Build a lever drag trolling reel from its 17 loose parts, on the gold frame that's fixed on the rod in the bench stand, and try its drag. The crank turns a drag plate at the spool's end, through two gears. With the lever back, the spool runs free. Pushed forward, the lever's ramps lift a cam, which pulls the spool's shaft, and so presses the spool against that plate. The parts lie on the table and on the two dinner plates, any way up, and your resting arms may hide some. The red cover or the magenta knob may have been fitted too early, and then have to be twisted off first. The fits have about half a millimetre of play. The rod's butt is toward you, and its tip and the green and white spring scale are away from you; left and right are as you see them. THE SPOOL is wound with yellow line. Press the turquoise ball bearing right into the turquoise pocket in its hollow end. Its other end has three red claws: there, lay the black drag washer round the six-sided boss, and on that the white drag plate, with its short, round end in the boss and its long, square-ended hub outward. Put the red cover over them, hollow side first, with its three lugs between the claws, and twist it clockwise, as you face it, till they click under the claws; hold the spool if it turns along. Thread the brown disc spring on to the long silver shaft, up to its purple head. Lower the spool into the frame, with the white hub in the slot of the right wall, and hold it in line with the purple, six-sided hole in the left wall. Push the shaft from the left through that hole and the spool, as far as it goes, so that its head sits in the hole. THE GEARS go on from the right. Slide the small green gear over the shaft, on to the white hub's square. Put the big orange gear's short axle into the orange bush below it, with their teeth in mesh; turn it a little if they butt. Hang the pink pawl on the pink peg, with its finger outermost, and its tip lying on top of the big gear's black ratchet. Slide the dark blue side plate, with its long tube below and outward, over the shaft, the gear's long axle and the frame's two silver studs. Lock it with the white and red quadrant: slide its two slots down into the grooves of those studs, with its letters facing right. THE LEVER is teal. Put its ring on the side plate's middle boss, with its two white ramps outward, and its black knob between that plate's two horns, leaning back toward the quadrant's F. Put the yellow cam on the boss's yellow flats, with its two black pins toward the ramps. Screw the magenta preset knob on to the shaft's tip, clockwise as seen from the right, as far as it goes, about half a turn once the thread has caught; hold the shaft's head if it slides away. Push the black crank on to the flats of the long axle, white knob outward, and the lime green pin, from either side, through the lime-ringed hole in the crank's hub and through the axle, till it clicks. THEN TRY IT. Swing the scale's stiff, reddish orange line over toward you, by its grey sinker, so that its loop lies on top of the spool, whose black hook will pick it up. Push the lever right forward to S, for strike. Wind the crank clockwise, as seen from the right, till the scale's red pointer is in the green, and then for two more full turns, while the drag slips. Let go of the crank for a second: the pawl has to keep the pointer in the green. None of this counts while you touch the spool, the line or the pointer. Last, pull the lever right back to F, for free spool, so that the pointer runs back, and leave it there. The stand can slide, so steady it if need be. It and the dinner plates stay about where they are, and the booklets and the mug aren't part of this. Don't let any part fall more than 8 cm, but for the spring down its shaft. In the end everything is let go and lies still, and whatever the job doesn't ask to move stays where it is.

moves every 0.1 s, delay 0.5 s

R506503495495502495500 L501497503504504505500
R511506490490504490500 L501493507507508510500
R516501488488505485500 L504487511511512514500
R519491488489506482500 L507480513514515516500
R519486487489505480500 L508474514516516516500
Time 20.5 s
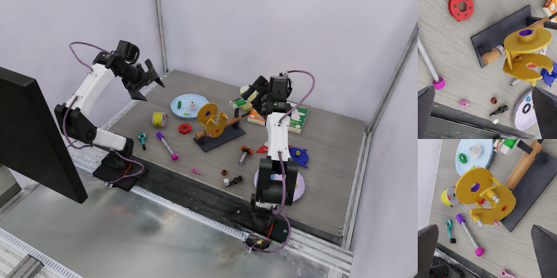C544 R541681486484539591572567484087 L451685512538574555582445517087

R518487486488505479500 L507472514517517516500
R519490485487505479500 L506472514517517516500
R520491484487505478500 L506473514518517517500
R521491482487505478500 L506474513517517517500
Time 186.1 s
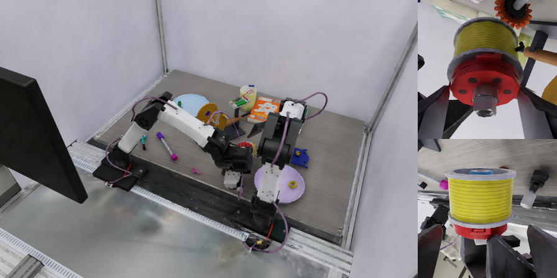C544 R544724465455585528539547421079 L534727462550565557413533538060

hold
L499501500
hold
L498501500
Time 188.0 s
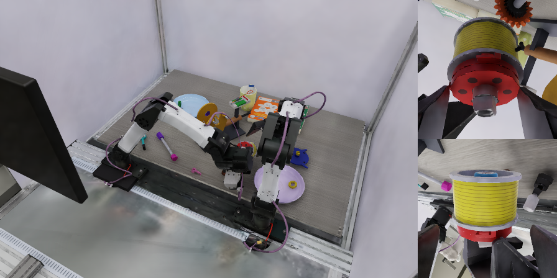C544 R543725468456584531541549423085 L534727462550565558413533538060

R496514496497501500500
R495516495497500501500
R495517494496500501500
R496516494496500501500
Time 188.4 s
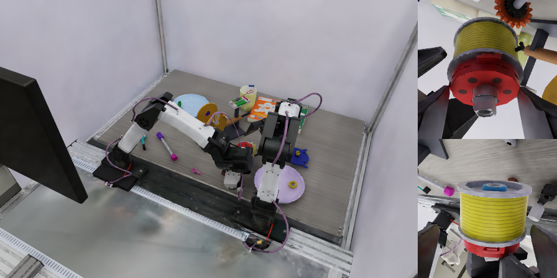C544 R542727470456584531540550423085 L534727462550565558413533538060

R496513494496501500500
R497510494497501500500
R498509494
R500508493497501500500
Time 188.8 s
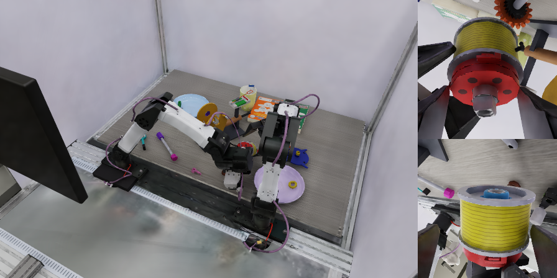C544 R541729470455584531541550423085 L534728462549565558413533538060

R500508493497501500500
R500508493497501500500
R500507493
R501504496
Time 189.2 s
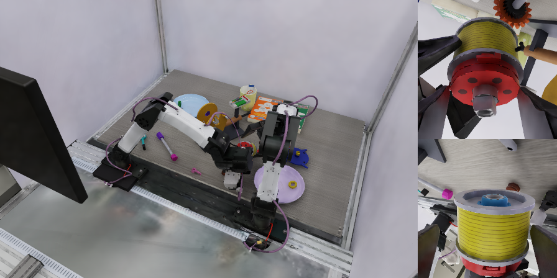C544 R540731471455584531540550423085 L534728462549565558413532538060

R501502498
hold
hold
hold
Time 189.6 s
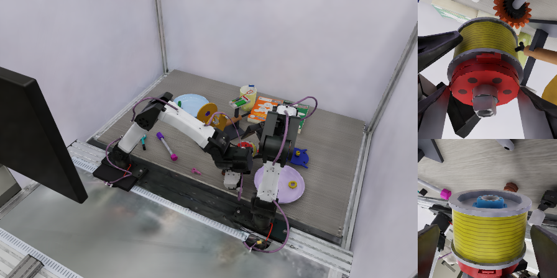C544 R539732469455584529540549422085 L534728462549565558413532538060

hold
hold
hold
hold
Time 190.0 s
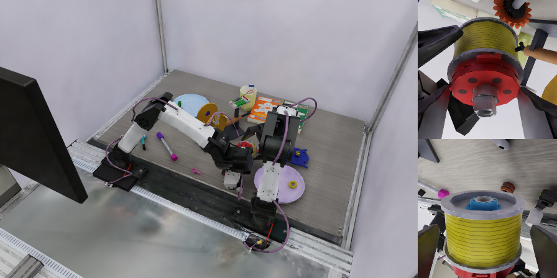C544 R539733469455585528540548422085 L534728462549565558413532538060

hold
hold
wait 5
R500500500500500500460
R500500500500500500460
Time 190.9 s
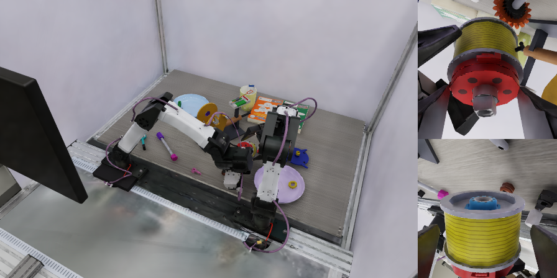C544 R539733469455585529540548422085 L534728462549565558413532538060

R500500500500500500460
R500500500500500500460
R500500500500500500460
R500500500500500500460
hold
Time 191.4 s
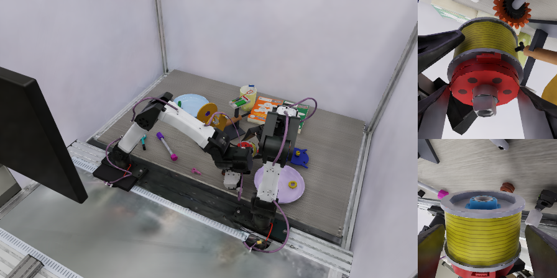C544 R539733469455585529540548422066 L534728462549565558413532538060

hold
hold
hold
R500500500500500500514
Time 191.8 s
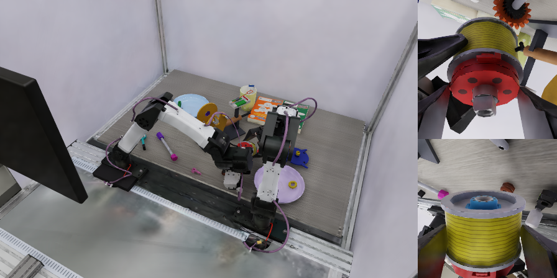C544 R539733469455585529540548422066 L534728462549565558413532538060

R500500500500500500510
R500500500500500500510
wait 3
R499501501
R498503501
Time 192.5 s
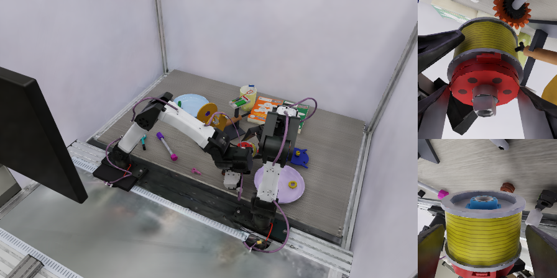C544 R539733469455585529540548422076 L534728462549565558413532538060

R498504502
R498505502
R498504502
R498503502
R498503501500499500460
R497502501500499500460
R497502501499499500460
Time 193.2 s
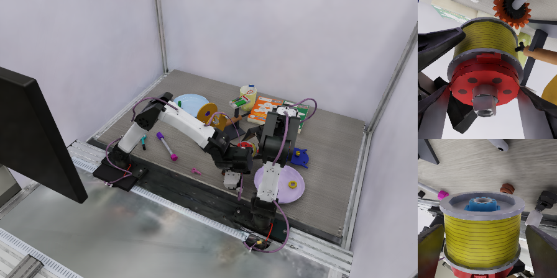C544 R539733469455585529539548421076 L534728462549565558413532538060

R497502500499499500460
R498502501499499500460
R498502500
R499502500
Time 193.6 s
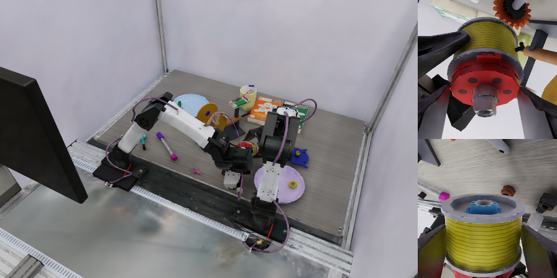C544 R539734469456585530539548422066 L534728462549565558413532538060

R499502500
hold
hold
hold
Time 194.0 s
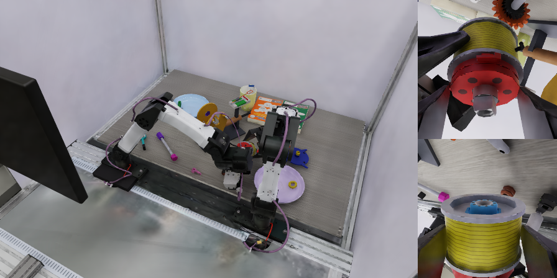C544 R539734469456585530540548422066 L534728462549565558413532537060

L501498500
L501498500
L502498500
L502498500
L502498500
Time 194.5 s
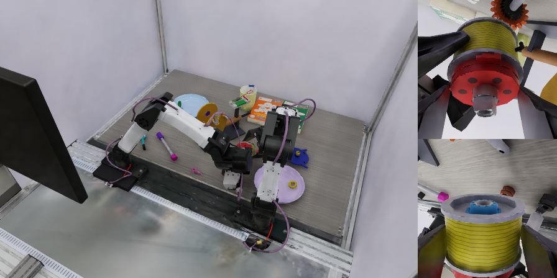C544 R539734469455585529540548422066 L533728462549566558413532537060

L502498500500500499514
L502498500500500499509
L502498500500500499508
R499497500
R499495501 L499502498
R499495501 L499502498
R499495501 L499502499
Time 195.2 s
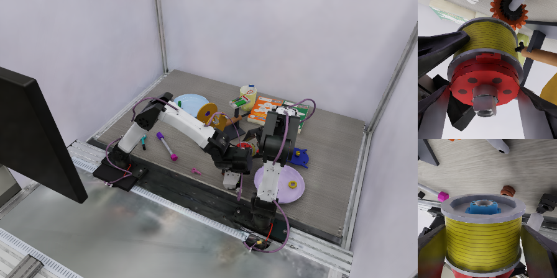C544 R539735469456585528540547421066 L534728462549565558413532537069

R499495501 L499502499
R499495501 L499502499
R499495501 L499502498
R499496501 L499502499
R499496501
R499496502
R499496501
R500498501
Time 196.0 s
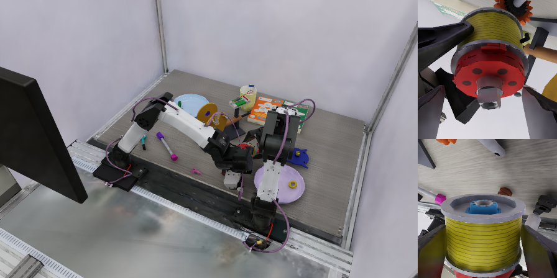C544 R539735469456586527540546421066 L534727462550564559413533537068

hold
hold
hold
hold
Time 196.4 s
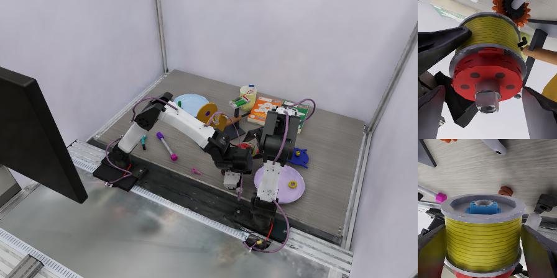C544 R539735469456585528540547421066 L534728462549565558413532537068

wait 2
L489492495499498500500
L478484491497496501500
L468478500494492499500
L463472510492489497500
L464473519491487496500
L462483529491485498500
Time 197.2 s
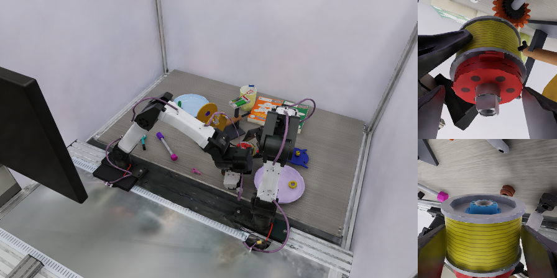C544 R539734469455585528540547421066 L534728462549565558413532537068

L460497537492483501500
L459506541492482503500
L459507541492482502476
L459504539491482500476
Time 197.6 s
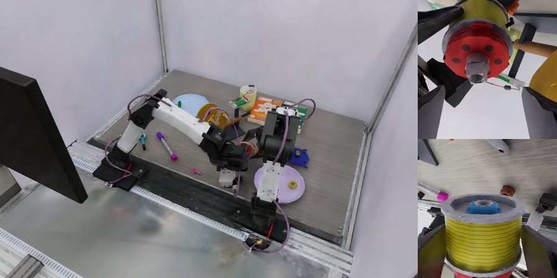C544 R539734469455585528540547421066 L526719461548567556412538530068

L461503534491483500483
L461503534491482499500
L461505533490482500500
L463508530491483501500
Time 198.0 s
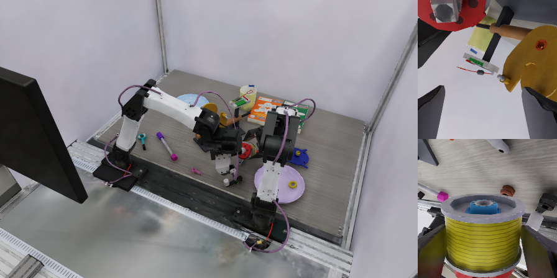C544 R539734469455585528540547421066 L517715471541571558410542513062

R500492496501495496490 L461508530491482501500
R500484492502490493490 L460508530491482500500
R501482490502489491490 L462510525492484501500
R499477491504485488490 L461509526491482500500
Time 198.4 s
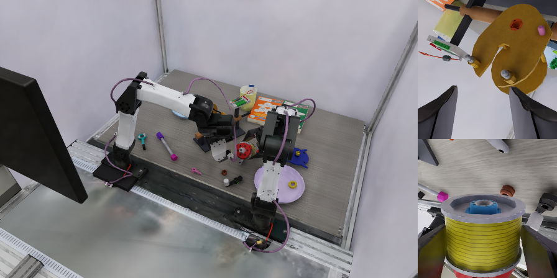C544 R539734469455585528540547421066 L508712481535574557411546494045

R498475491505483486490 L460509525490481499500
R498479492504485487490 L465511521491483500500
R498478494505484486490 L462511522491482500500
R498478495505483484490 L461511522491481500500
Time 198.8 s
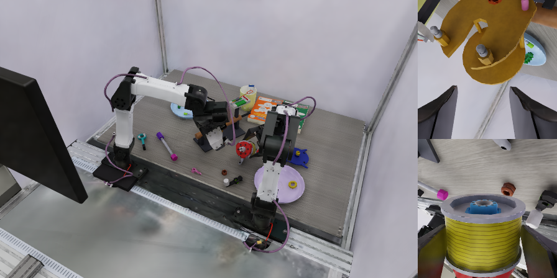C544 R539730469456585529544548424066 L499710490527578556415547476045

R498482496504485486490 L466513517492484501500
R497480499506484485490 L462512518491482500500
R498481500506483484490 L461513518490480499500
R499486499505486486490 L468514513491484501500
